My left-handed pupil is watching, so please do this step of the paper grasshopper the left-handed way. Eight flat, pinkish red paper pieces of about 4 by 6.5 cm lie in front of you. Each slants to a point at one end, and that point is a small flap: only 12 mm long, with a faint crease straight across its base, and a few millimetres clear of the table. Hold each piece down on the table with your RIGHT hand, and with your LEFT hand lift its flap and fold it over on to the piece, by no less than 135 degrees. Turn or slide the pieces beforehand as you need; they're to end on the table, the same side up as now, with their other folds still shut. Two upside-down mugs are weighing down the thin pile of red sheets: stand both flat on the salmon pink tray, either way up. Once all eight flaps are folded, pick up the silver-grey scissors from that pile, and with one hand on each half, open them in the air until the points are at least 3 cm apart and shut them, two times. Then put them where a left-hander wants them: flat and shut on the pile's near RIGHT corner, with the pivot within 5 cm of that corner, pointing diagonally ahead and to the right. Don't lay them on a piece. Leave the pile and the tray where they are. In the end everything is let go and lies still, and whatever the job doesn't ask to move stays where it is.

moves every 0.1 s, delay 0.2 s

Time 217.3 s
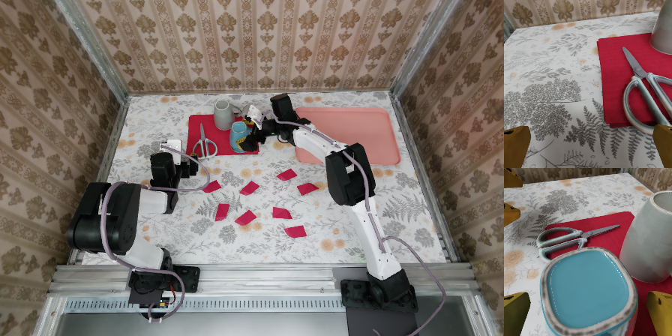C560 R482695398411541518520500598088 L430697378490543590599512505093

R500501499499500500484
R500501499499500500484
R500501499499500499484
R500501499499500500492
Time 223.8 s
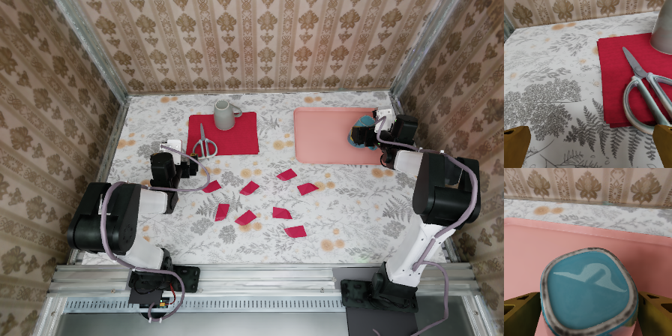C560 R594694403481547586598503520070 L430697378490543590599512505093

R509495502505502498490
R509495501505502498490
R509495500504502498490
R509495499504502498490
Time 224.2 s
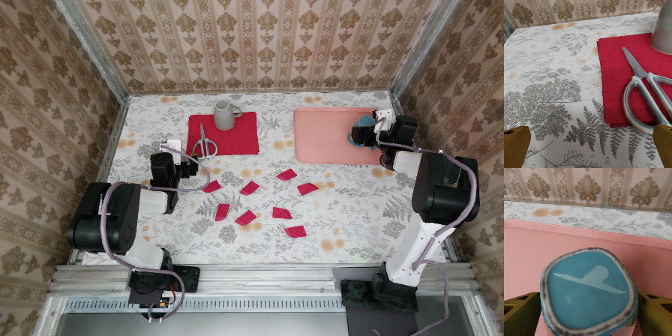C560 R594695404481545587598502520070 L430697378490543590599512505093

R509495499503502498490
R509495499503502498490
R509494500503502499490
R507495500502502499490
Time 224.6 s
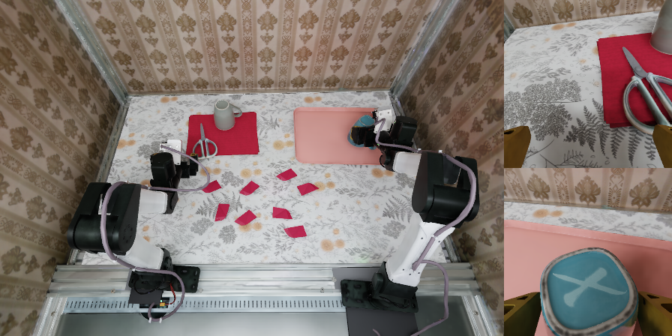C560 R594695404481544588598501520070 L430697378490543590599512505093

R505494501
R502494501
R500494501
R500495501
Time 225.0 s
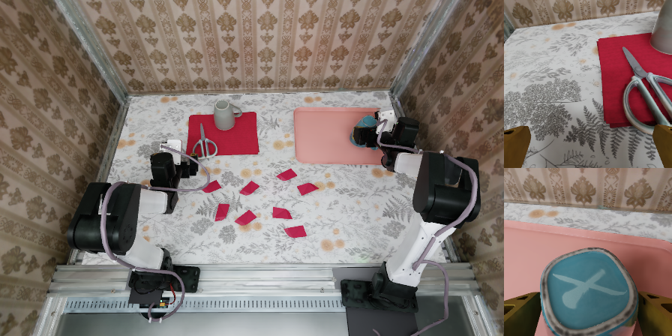C560 R596695403482544588598501519070 L430697378490543590599512505093

R500495501
R500495501
R500495501
R500495501
R500495501
R499495501
R499495501
R499495501502499500524 L510496511499505499500
R499495501502499500524 L520492521498511498500
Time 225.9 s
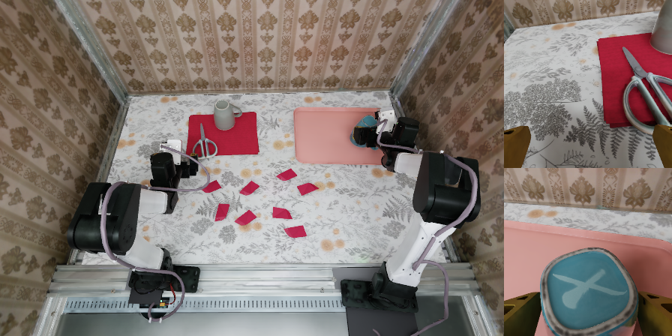C560 R597695403483544588598501519070 L430697378490543590599512505093

R499497500501499500516 L523490527498512498500
R500499493 L529489530497515498500
R500498487 L533494529494518499500
R501498484 L533498524493518499500
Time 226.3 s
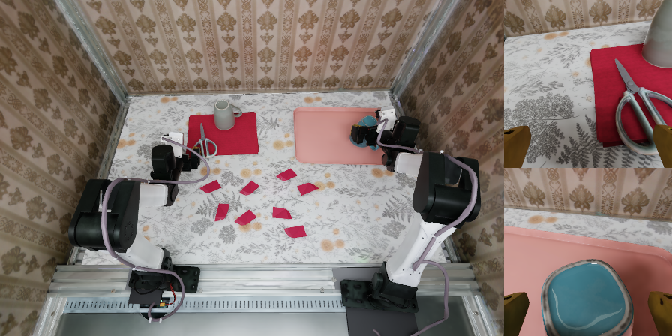C560 R597693404483541590598499519092 L432693384496543590600510500093

R501494477 L535497525493519499500
R501491470497499501500 L537499524493520498500
R500492470496498501500 L535499523493519498500
R500487469496498501500 L536498523494519498500
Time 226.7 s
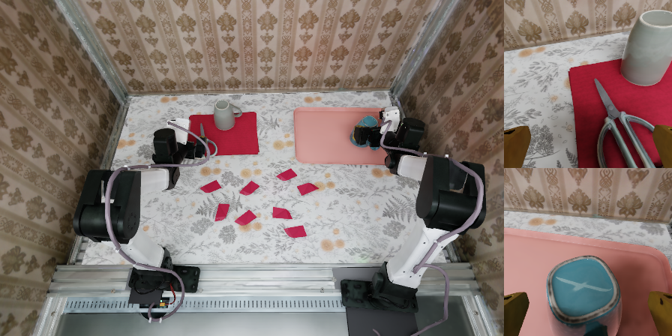C560 R598689400485540591599499517092 L439690394509545589599508486093

R498488469495497501500 L536498521494519499500
R496494467493496502500 L535498520494519499500
R495502475492496502500 L527501512495515499500
R494512483491496503500 L524502509495513499500
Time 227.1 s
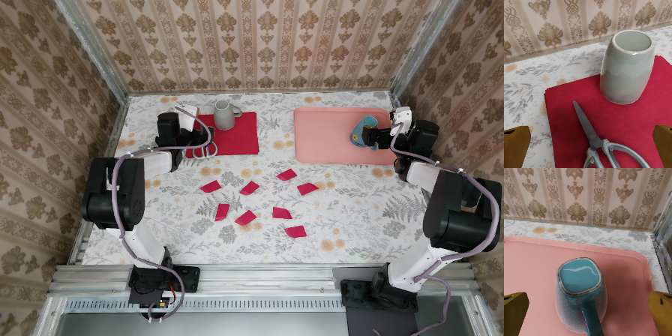C560 R601679392487536592599497515092 L447687403523547585596505471093

R492521488490496503500 L522504507495512499500
R492524490490496503500 L522502510495512499500
R493522491491497503500 L521500508496511499500
R494520492492497503500 L519501506497510499500
